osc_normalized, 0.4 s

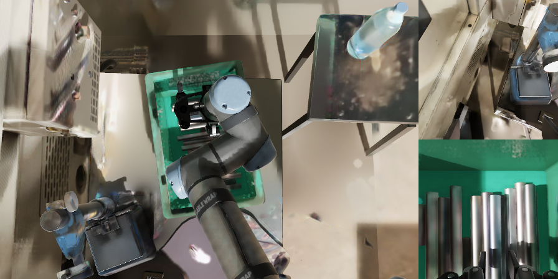R 750 -278 48, 11 16 -98, 98 -20 7, 28. L 363 225 427, 47 0 -88, 0 -100 0, 88. Camera 572 -242 1020, 11 -2 -99, -34 -94 -2

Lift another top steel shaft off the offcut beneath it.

[-0.003, -0.001, 0.001, 0.000, 0.000, 0.000, 0.37, 0.000, 0.000, 0.000, 0.000, 0.000, 0.000, -1.00]
